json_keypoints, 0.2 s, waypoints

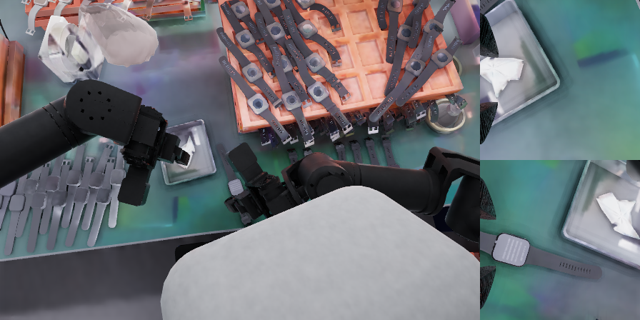R 274 14 52, 26 26 -93, 49 -87 -11, 48. L 381 174 95, 7 0 -100, 39 92 3, 46. Camera 150 30 886, 25 -3 -97, -14 -99 0
{"right": {"points": [243.2, -17.8, 163.8, 257.7, 43.3, 55.9, 290.9, -15.9, 48.5]}, "left": {"points": [372.0, 173.8, 214.7, 393.5, 204.2, 96.0, 367.6, 143.7, 94.0]}}

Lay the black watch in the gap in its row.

{"right": {"points": [249.9, -11.1, 165.8, 263.9, 46.8, 56.1, 294.5, -14.3, 49.3]}, "left": {"points": [371.4, 185.7, 223.0, 393.2, 216.3, 104.3, 367.4, 155.7, 102.2]}}
